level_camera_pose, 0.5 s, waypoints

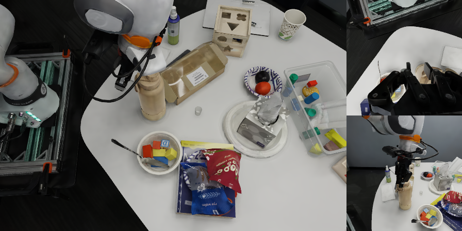R -146 635 409, -35 94 0, 23 9 97, 36. Camera 909, 0 90 43, 100 0 0
R463659352465594500523509597036

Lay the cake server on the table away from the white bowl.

R481684307456588520542501591036
